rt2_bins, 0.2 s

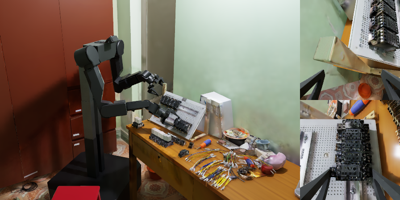R 557 -51 91, 86 17 -49, -34 -53 -78, 69. L 373 216 205, 78 -3 -62, -35 -85 -39, 99. Camera 970 -1741 874, -31 89 -34, 94 33 0

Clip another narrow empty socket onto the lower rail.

0 128 127 128 128 128 128 115 128 128 128 128 128 128 3
